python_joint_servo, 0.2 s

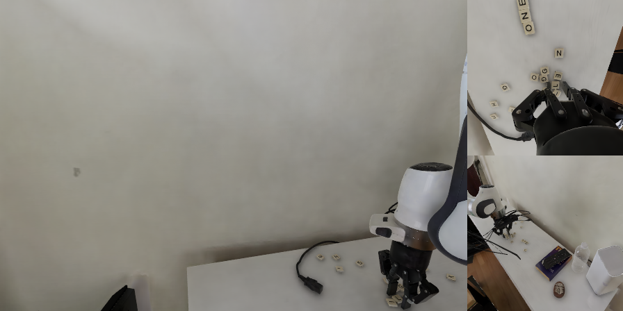R joints -4 42 -3 -141 -23 184 -65, 412 -19 12, 0 0 -100, -99 12 0, 36. Camera 121 527 529, 89 -34 -30, -36 -93 -1
arm.servo_j([-0.066, 0.725, -0.057, -2.466, -0.400, 3.215, -1.142])
arm.gripper.move(0.036)

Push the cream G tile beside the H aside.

arm.servo_j([-0.070, 0.718, -0.051, -2.473, -0.403, 3.214, -1.142])
